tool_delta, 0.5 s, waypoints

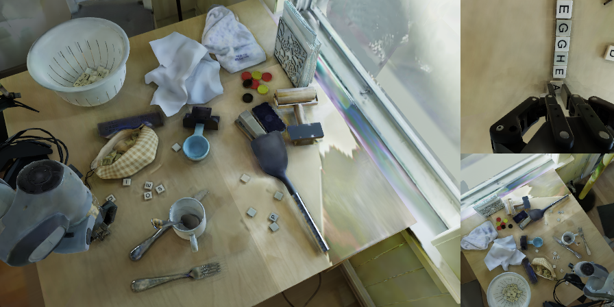R -306 883 227, -1 100 -2, 64 2 77, 17. Camera 897, 1 89 45, 100 -1 0

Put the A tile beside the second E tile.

R503501498497501501489
